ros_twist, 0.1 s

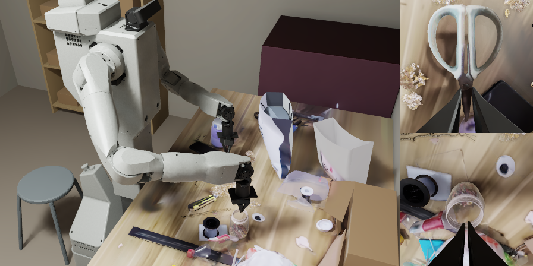R 628 -251 144, 1 -1 -100, 87 50 0, 5. L 433 213 61, 6 -16 -98, -94 -35 0, 17. Camera 884 -1454 1347, -28 78 -56, 94 34 0

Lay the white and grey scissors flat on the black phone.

right_twist: {linear: {x: 0.000, y: 0.000, z: 0.000}, angular: {x: 0.00, y: 0.00, z: 0.00}}
right_gripper: {position: 0.004}
left_twist: {linear: {x: -0.132, y: -0.034, z: 0.012}, angular: {x: 0.02, y: 0.01, z: 0.60}}
left_gripper: {position: 0.001}
